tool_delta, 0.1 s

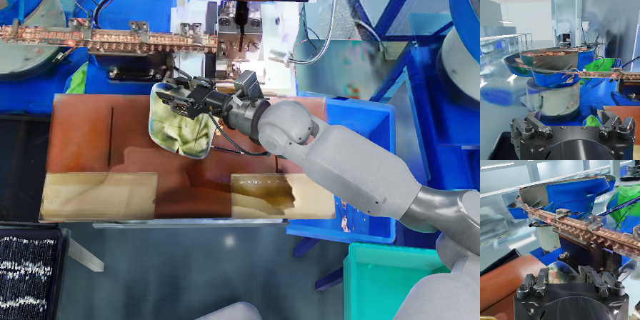R -108 780 497, -81 34 47, 54 16 82, 44. L -486 707 225, -6 26 96, 100 1 6, 88. Camera 866, 6 92 39, 100 -7 0

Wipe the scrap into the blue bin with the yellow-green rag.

R490507472503499498493
